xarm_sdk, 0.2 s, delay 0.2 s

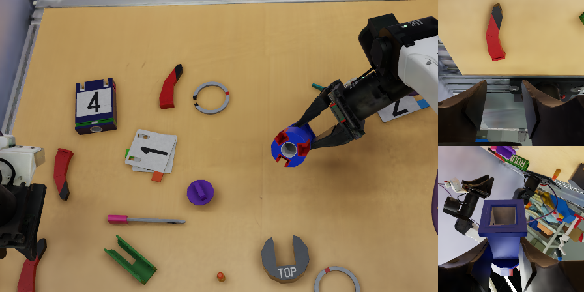R 353 -36 147, -30 82 -49, -71 -53 -46, 31. L 175 401 114, -1 4 -100, -2 -100 -4, 47. Camera 2 -2 854, 43 12 -90, 6 -99 -10
right.set_servo_cartesian([353.1, -35.7, 146.9, -136.6, 47.9, -17.9])
right.set_gripper_position(310)
left.set_servo_cartesian([174.8, 400.6, 114.1, -177.6, 0.4, -1.1])
left.set_gripper_position(467)

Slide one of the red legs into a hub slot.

right.set_gripper_position(164)
left.set_servo_cartesian([166.1, 428.5, 80.6, -177.8, 0.1, -4.5])
left.set_gripper_position(478)
